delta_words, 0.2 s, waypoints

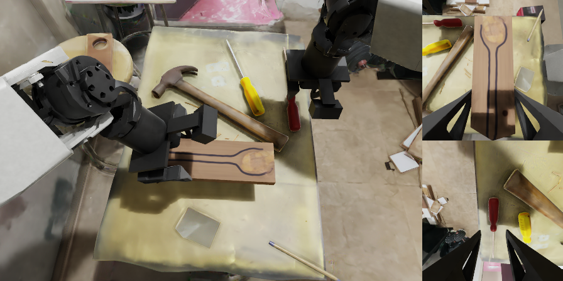R 187 438 322, 1 100 3, -100 1 3, 45. L -41 413 171, 50 87 -1, -5 1 -100, 73. Camera 513, 0 90 44, 100 0 0

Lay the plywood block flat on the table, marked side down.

R left 1 up 3 near 1 tipnear 1 cw 2 tipleft 1 open 40 L right 1 up 3 near 1 tipaway 2 cw 1 close 41
